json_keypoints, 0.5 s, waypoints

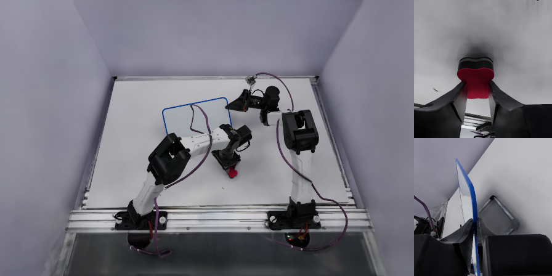R 481 -58 126, 19 98 2, 64 -10 -76, 8. L 214 -57 27, 4 0 -100, 57 -82 2, 28. Camera -159 42 959, 49 0 -87, 0 -100 0
{"right": {"points": [458.2, -175.8, 122.8, 472.0, -56.5, 136.3, 489.5, -59.3, 115.3]}, "left": {"points": [209.3, -57.7, 147.1, 227.2, -76.6, 27.5, 199.9, -37.5, 26.8]}}

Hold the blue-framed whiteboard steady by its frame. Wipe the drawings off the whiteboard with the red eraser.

{"right": {"points": [458.1, -175.7, 122.8, 474.3, -56.9, 133.4, 487.1, -58.9, 118.2]}, "left": {"points": [200.7, -57.7, 144.5, 205.0, -64.6, 24.3, 193.6, -48.1, 24.7]}}
